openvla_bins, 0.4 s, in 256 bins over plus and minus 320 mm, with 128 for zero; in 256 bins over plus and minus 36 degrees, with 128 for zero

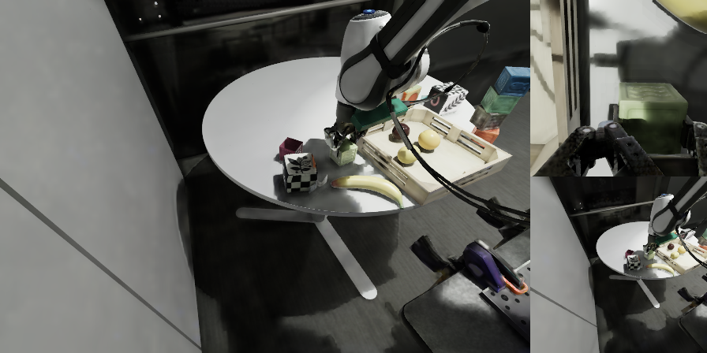R 227 -77 743, 7 70 71, -91 34 -24, 50. Camera 527, -7 -70 -71

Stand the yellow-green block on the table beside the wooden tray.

128 129 129 128 129 128 31
